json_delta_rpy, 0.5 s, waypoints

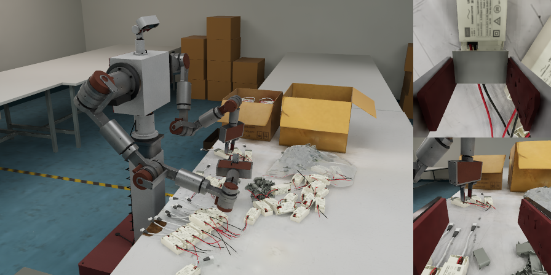R 503 -52 168, -19 98 0, 98 19 -2, 55. L 355 318 52, -13 6 -99, 44 90 0, 39. Camera 944 -1676 885, -32 88 -34, 94 34 0

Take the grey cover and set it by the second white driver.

{"right": {"position": {"x": -0.1, "y": -0.5, "z": -0.4}, "rotation": {"roll": -0.8, "pitch": -0.1, "yaw": 0.3}, "grip": 0.64}, "left": {"position": {"x": -0.9, "y": -0.2, "z": -7.7}, "rotation": {"roll": 0.0, "pitch": 0.1, "yaw": 0.5}, "grip": 0.00}}
